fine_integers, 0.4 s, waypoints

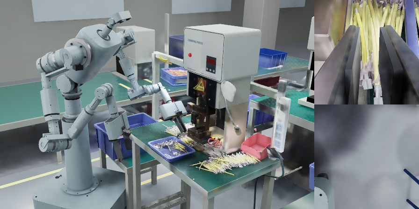R 378 -422 113, 24 -2 -97, 0 -100 2, 88. L 547 -8 72, 62 -46 -64, -59 -81 1, 11. Camera 1000 -1674 853, -32 88 -34, 94 34 0
37811,-42219,11291,31023,99,3777,8800,54705,-760,7173,24998,-7993,11582,1142

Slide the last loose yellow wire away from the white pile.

37741,-42488,11287,31019,98,3767,8688,48251,3498,7092,24488,-5119,8404,1133
